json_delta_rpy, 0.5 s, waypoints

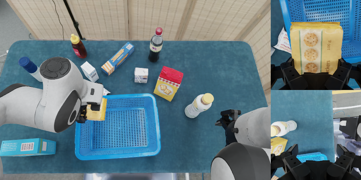R 331 -247 326, 1 0 -100, -100 -2 -1, 85. L 415 210 169, -2 2 -100, -100 -7 2, 78. Camera 250 2 855, 36 3 -93, 12 -99 1

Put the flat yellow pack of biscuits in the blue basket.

{"right": {"position": {"x": 0.0, "y": 0.0, "z": -0.1}}, "left": {"position": {"x": -23.6, "y": -53.3, "z": -40.0}, "rotation": {"roll": -0.8, "pitch": -1.2, "yaw": 4.5}}}
